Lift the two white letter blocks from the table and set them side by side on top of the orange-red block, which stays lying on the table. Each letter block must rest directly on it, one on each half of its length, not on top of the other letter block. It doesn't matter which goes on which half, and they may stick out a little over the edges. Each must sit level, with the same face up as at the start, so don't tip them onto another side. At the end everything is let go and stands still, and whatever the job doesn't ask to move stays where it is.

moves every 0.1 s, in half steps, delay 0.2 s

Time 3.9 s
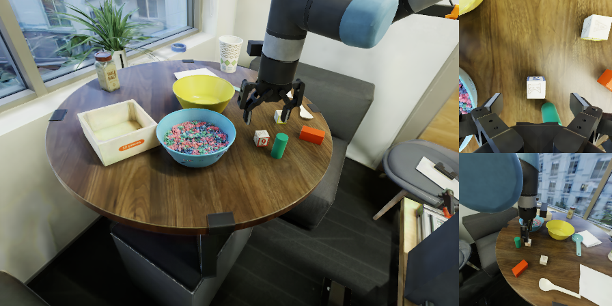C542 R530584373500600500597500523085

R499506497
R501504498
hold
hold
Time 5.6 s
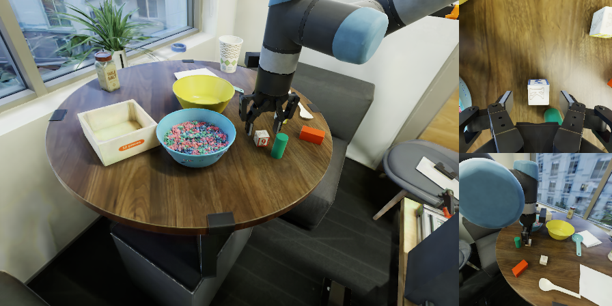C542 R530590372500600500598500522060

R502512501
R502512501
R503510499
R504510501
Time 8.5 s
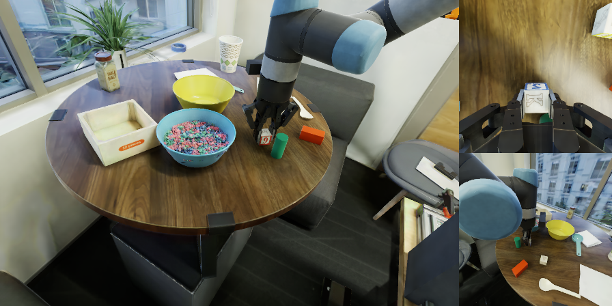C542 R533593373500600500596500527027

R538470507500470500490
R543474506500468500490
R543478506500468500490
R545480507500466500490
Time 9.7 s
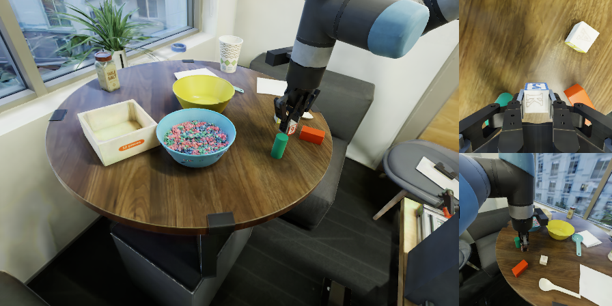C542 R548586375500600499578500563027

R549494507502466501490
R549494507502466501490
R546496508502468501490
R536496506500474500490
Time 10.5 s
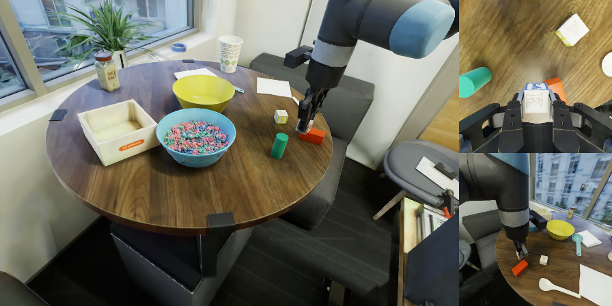C542 R558585377500600499559500580027

R530498506500480500490
R528498505500482500490
R522498504502484501490
R520498504502486501490
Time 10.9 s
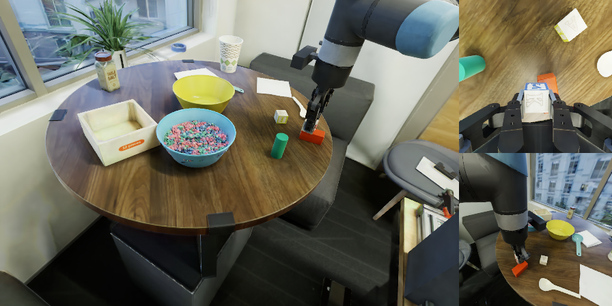C542 R562585378500600499552500585027

R518496503502486501490
R518496503500488500490
R517496505500488500490
R516498504500490500490
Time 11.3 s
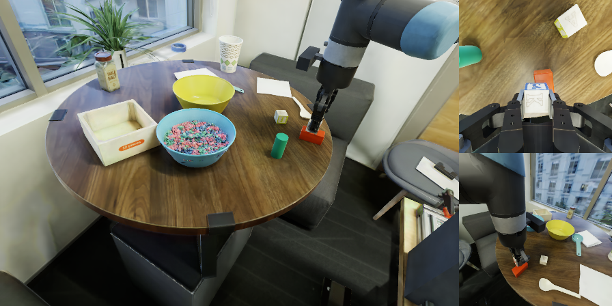C542 R564585378500600500547500588027

R514498503500490500490
R512498503500490500490
R512498503500492500490
R510498502500492500490
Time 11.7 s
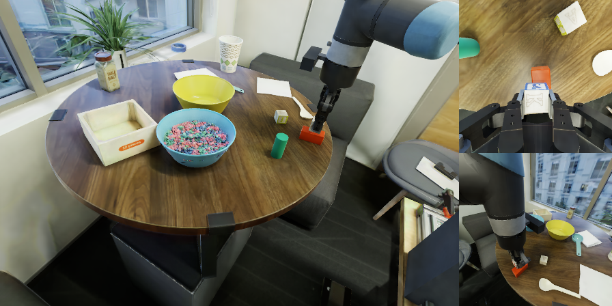C542 R566585379500600499543500590027

R510498502500494500490
R511498500500494500490
R511498500
R509498499502494501490
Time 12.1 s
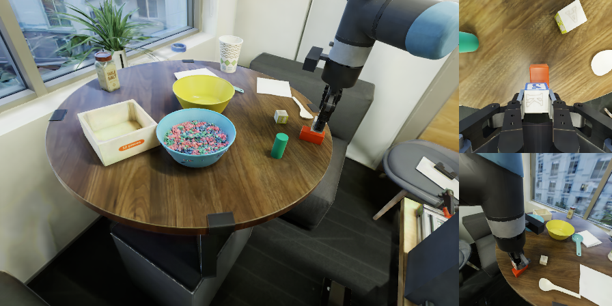C542 R567585379500600499540501592027

R508498501502494501490
R508498501502494501490
R508498501500494500490
R508496501500494500490
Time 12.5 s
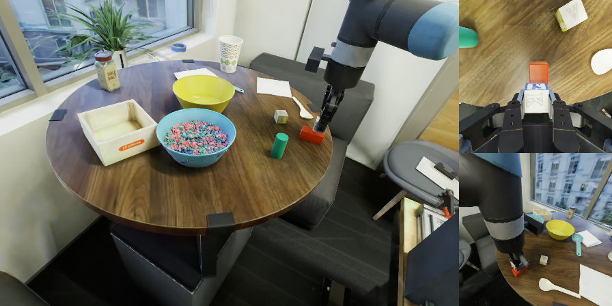C542 R569585379500600500538500593027

R507496503500494500490
R507496503
R506498502
R504498500
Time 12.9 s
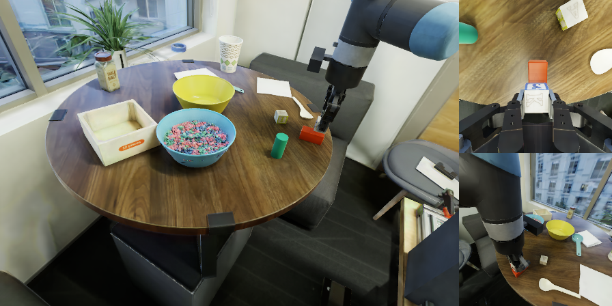C542 R569585379500600499536500593027

hold
hold
hold
hold
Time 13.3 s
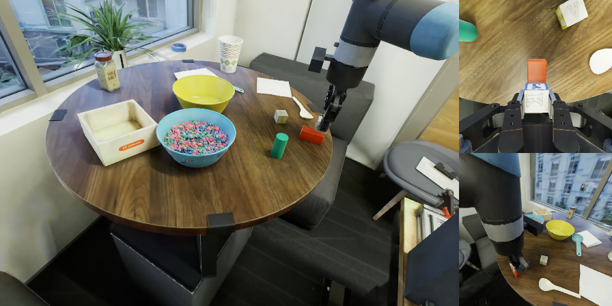C542 R570585379500600500535500594027

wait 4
R499502502
R499504502
R499506502
R499508502
R499510502
R500510500500502500490
R500510500
R500510500
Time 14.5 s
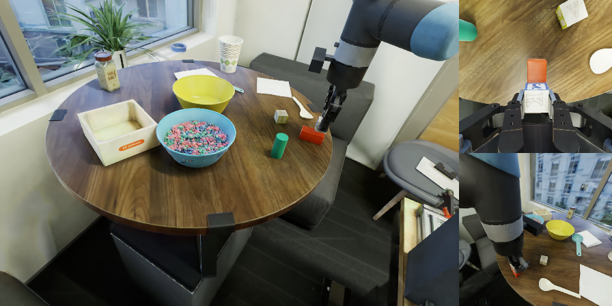C542 R570586379500600500535500594027

R499512502
R499512502
R499510502
R500508500
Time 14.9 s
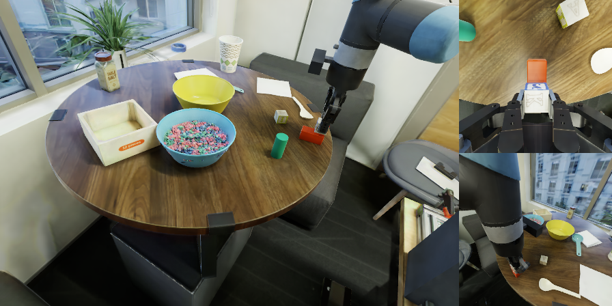C542 R570587379500600500535500594027

R500506500
hold
hold
hold
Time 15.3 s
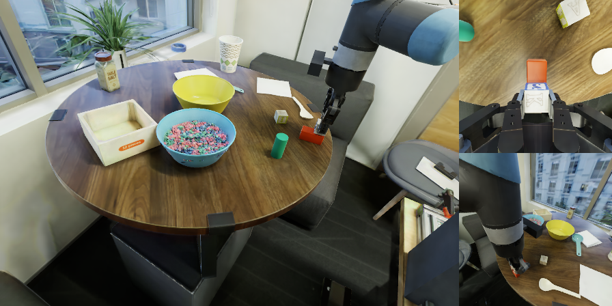C542 R570587379500600500535500594027

hold
R500500500500502500533
R500498500500502500533
R500498500500502500533
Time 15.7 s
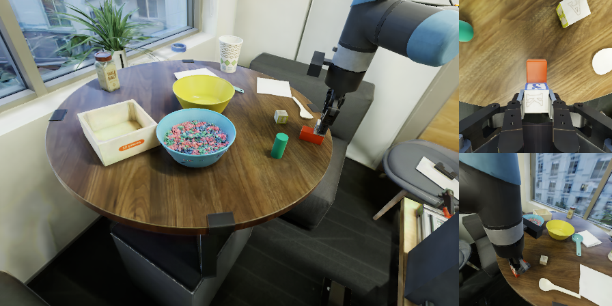C542 R570588379500600500536500593027

R500498500500500500533
R493488506500496500532
R489478511500492500517
R483470517500490500500
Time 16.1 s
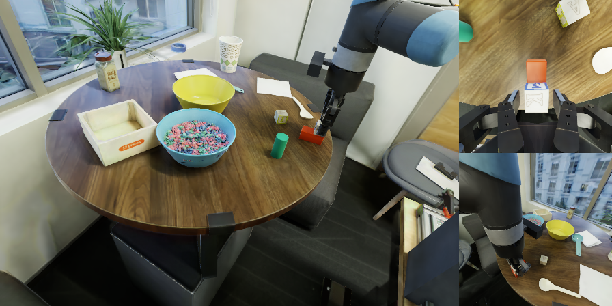C542 R570588379500600499536500593059

R479464520500486500500
R479464520502488501500
R474472522502484501500
R470478527502482501500
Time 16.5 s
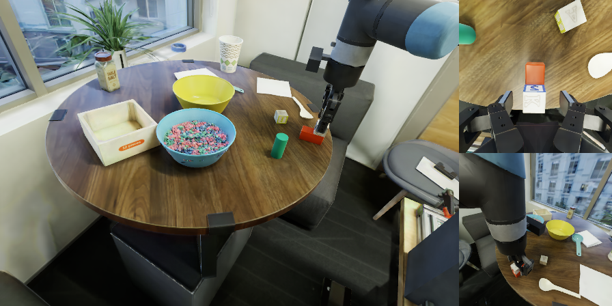C542 R568585381500600499532501595060

R467484530502480501500
R463488533500480500500
R463492533500478500500
R467494530500482500500
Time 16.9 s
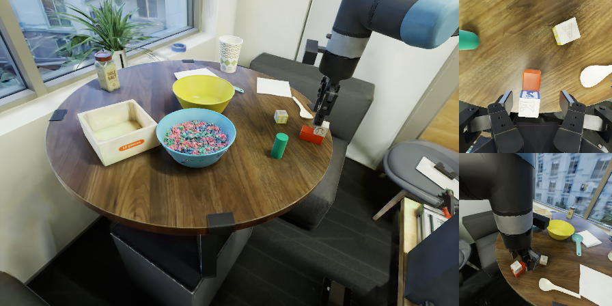C542 R565582384500600500526500597060

R467498530500480500500
R467504530500480500500
R466506532500480500500
R464510531500480500500
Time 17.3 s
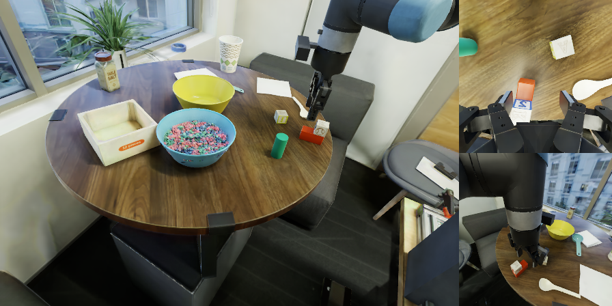C542 R561582388500600500518500598060

R464510531500480500500
R467510530500480500500
R467510528500482500500
R473508524500484500500
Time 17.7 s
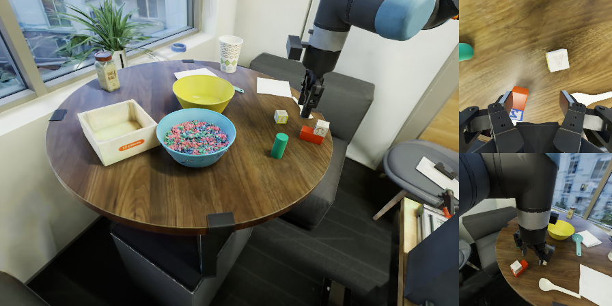C542 R557583392500600500510500599060

R476508523500486500500
R477508519500488500500
R477508519500488500500
R480508518500488500500
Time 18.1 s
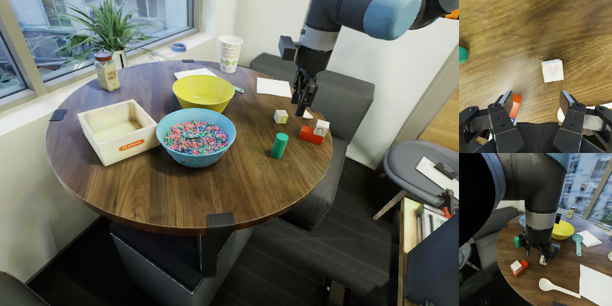C542 R554584394500600499504501600060

R481508516502490501500
R483506515502490501500
R484506513502490501500
R485506511500492500500
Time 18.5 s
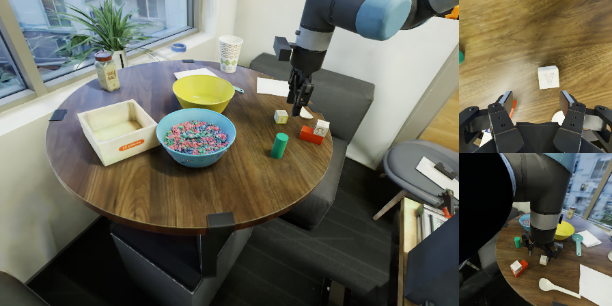C542 R552585396500600499500501600060

R487504512500492500500
R487504510500494500500
R487504510500494500500
R488504508500494500500
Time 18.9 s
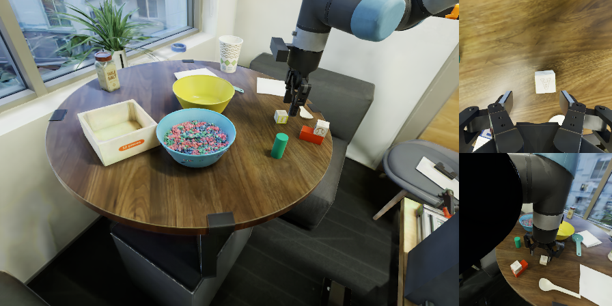C542 R551586398500600500497500600060

R491504507
R491502507
R491502505500494500500
R491502505
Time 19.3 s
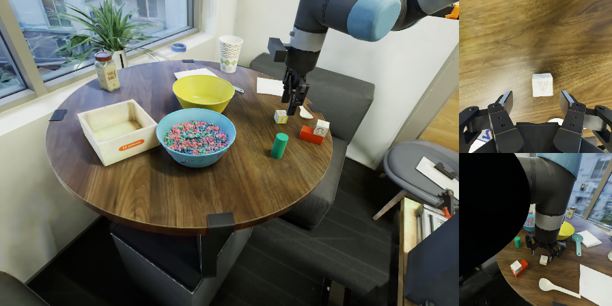C542 R550586399500600499495501600060

R491502505
R491502505
R491504505500496500500
R491504505
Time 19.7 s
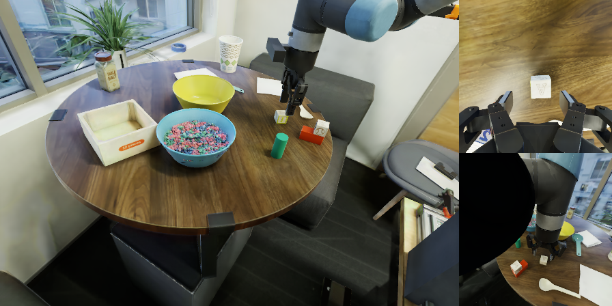C542 R549587399500600499494501600060

R491504505500494500500
R491502507
R491502505
R494500504
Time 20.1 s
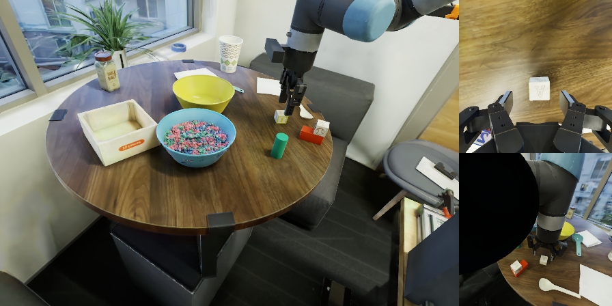C542 R548587400501600499492501600060

R495500502
R497500501
hold
hold
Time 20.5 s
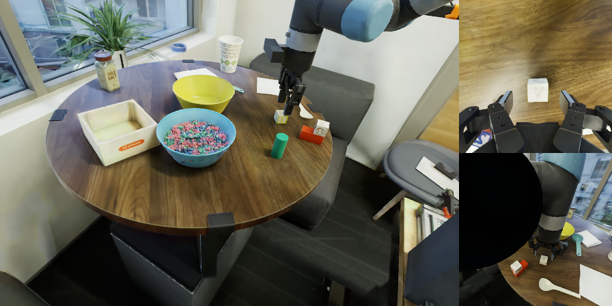C542 R548587400501600499491501600060

R497506501
R499512502
R499516502
R501518503
R502518501
R503518499
R503518499
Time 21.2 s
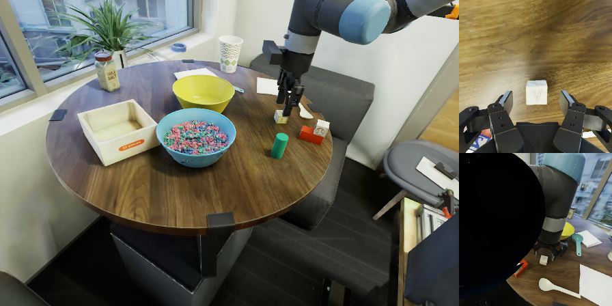C542 R548589401500600500491500600060

R503518499
R504516500
R504514500
R504514500
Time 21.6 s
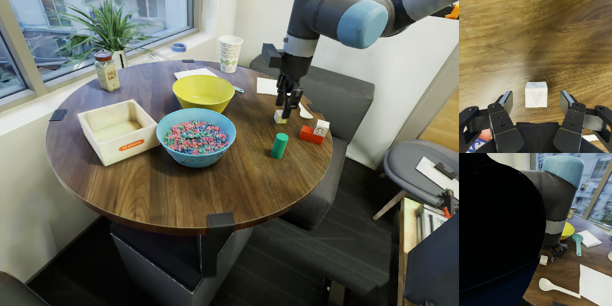C542 R547591401500600500491500600060

R504512500
R504512500
R505512498
R505510498
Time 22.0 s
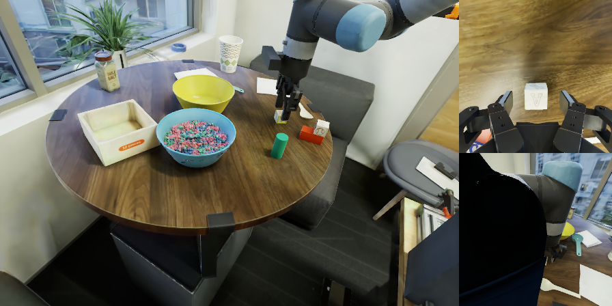C542 R547592401500600500491500600060

R505510498
R504510500
R504510500
R504512500
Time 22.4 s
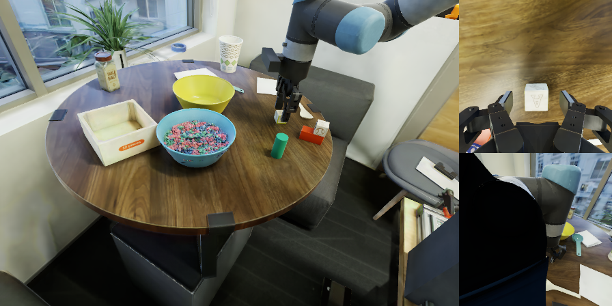C542 R548593401500600500491500600060

R504512500
R504510500
R504508500
R504506500
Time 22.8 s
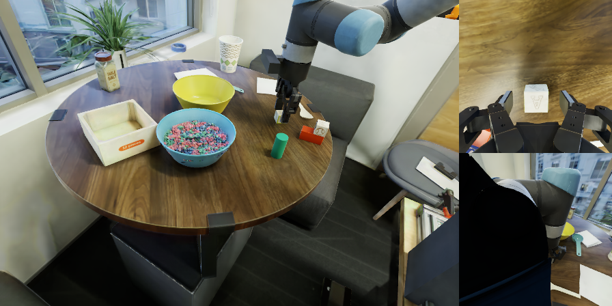C542 R548594401500600500491500600060

R504504500
R504504500
hold
hold
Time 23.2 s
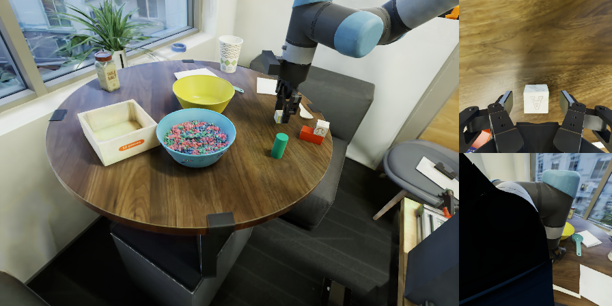C542 R548595401500600500491500600060

hold
hold
hold
R498498499500500500460
R498498499500500500460
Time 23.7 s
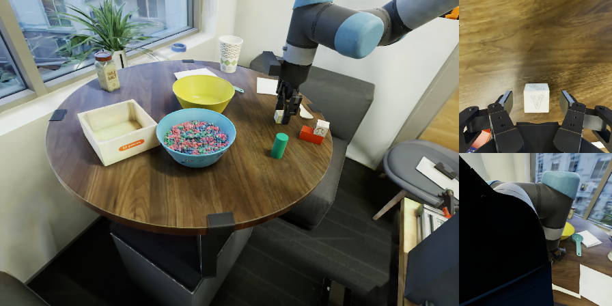C542 R548595401501600499491501600060

R498498499500500500460
hold
R498496499500500500460
R498496499500500500463
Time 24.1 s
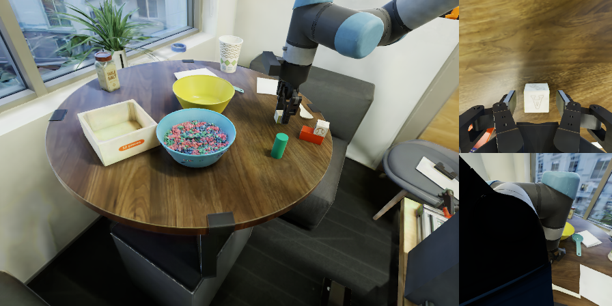C542 R548595401501600499491501600037

R502486494500504500472
R506478490502510501472
R512468485502514501472
R514464480502518501490
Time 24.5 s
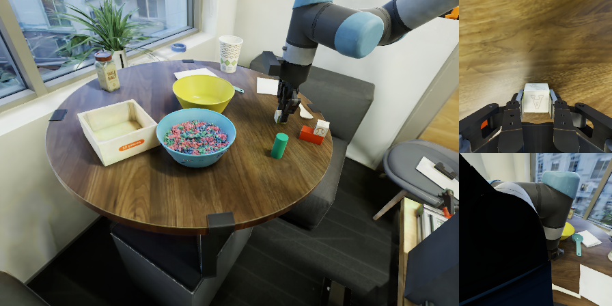C542 R548594400501600499492501600029

R518462477500520500490
R517464479500520500490
R521468474500522500490
R523474470500524500490
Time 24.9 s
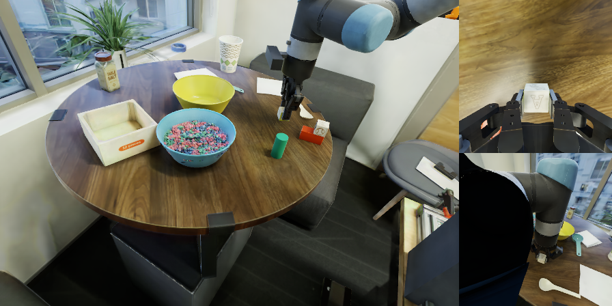C542 R550590398500600500499500600029

R526478467500524500490
R527482465500524500490
R525486469500522500490
R525490469500522500490
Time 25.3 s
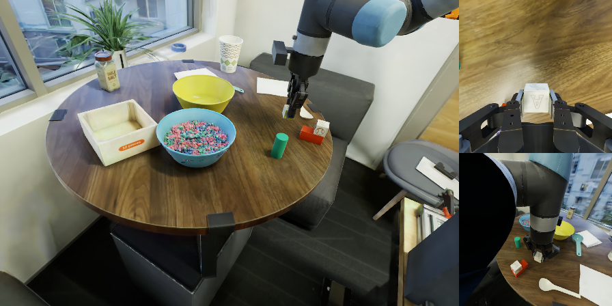C542 R552587394500600500509500600029

R524492473500520500490
R524494473500520500490
R520496476500518500490
R520496478500516500490
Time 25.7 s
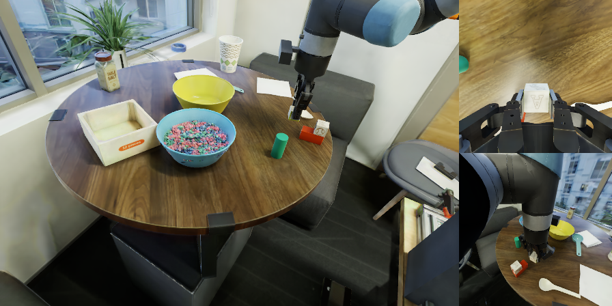C542 R555586391500600500518500598029

R517498479500514500490
R516498481500514500490
R515498484500512500490
R514498486502512501490
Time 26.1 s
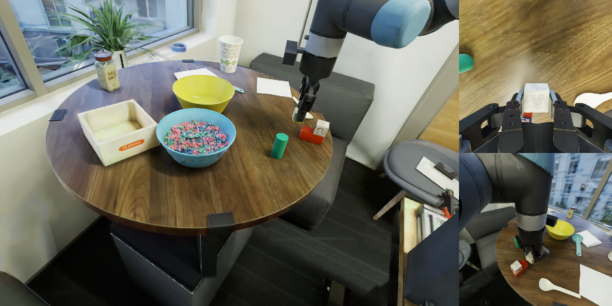C542 R557585388501600499524501597029

R511498489502508501490
R510498491502508501490
R510500491500506500490
R509500493500506500490
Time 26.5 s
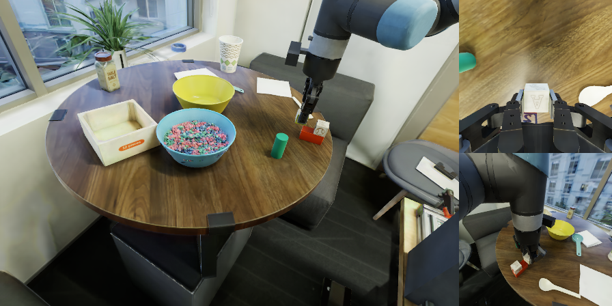C542 R558585386500600500528500596029

R509500493500506500490
R507500492500506500490
R507500492500506500490
R507500492500506500490
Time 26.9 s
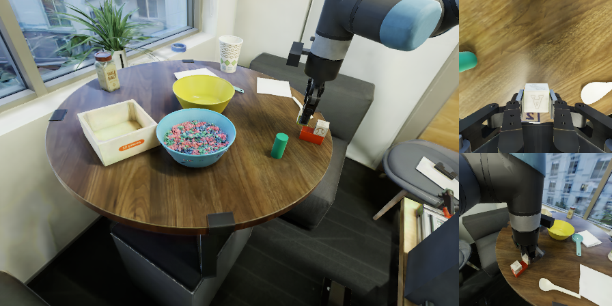C542 R559585385500600499530500595029

R507500492
R507500492500506500490
R507500492
R507500494502506501490
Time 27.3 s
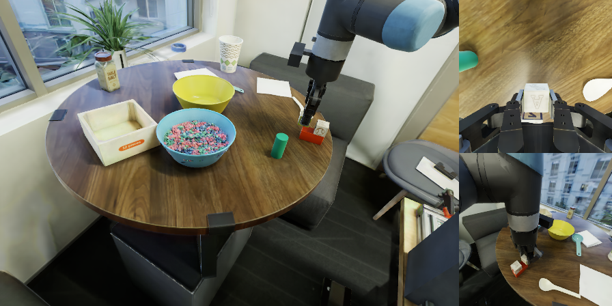C542 R560585384501600499532500595029

R507500494
R507500494502506501490
R507500494
R507500494
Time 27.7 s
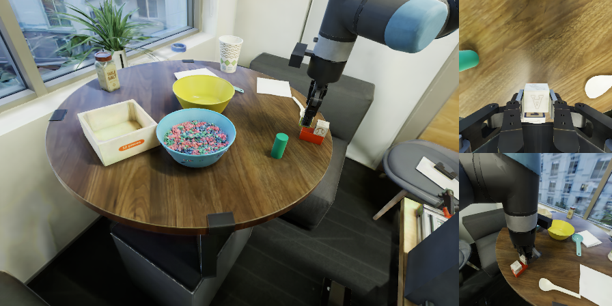C542 R560585384500600500534500594029

R506500496
R505500498
hold
hold
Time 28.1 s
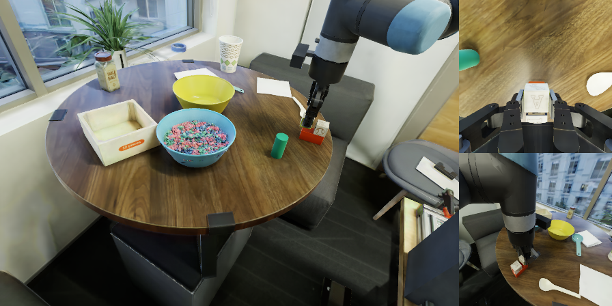C542 R561585383500600500536500593029

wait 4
R500502500
R501504498
R503504499
R503506499
R503508499
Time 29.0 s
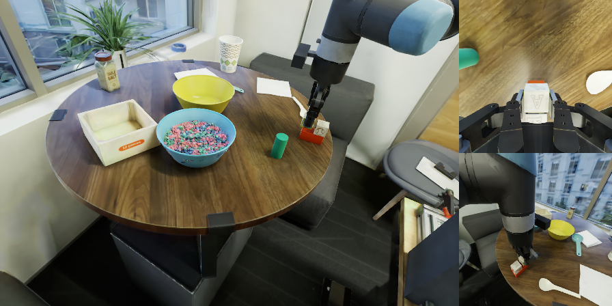C542 R561585383500600500536500593029

R503508499
R503510497
R505510498
R505510498
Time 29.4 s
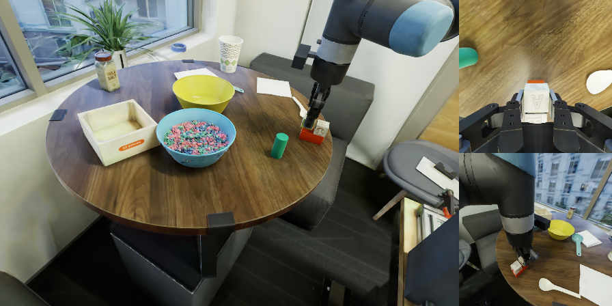C542 R562586383500600501536500593029

R505510498
R505510498
R503510497
R503508499
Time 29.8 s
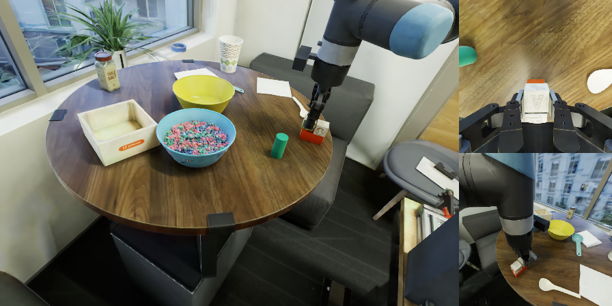C542 R562587383500600501536499593029

R501508498
R501506498
R501506498
R501504498
